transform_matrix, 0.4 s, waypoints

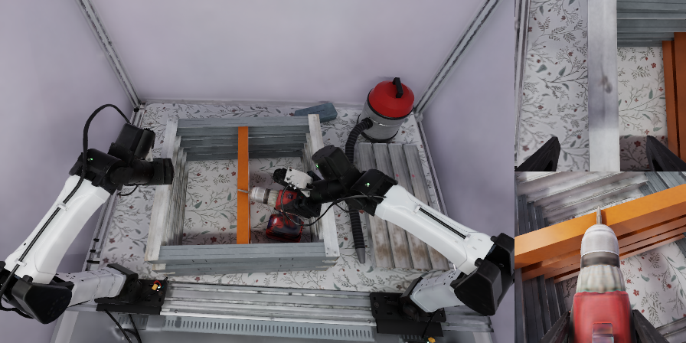R 229 -45 222, 11 69 -72, 97 -22 -6, 56. L 281 313 243, 46 -4 -88, 6 -100 7, 76. Camera -99 15 955, 49 3 -87, 5 -100 -1
right matrix: 0.198 0.974 0.107 0.229 0.691 -0.216 0.690 -0.045 0.695 -0.063 -0.716 0.222; gripper: 0.056
left matrix: 0.884 0.057 0.465 0.281 0.085 -0.996 -0.040 0.313 0.460 0.075 -0.885 0.243; gripper: 0.076

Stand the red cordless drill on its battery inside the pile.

right matrix: 0.378 0.868 0.321 0.255 0.593 -0.493 0.637 -0.035 0.711 -0.050 -0.701 0.247; gripper: 0.036
left matrix: 0.884 0.057 0.464 0.281 0.085 -0.996 -0.040 0.313 0.460 0.075 -0.885 0.243; gripper: 0.074
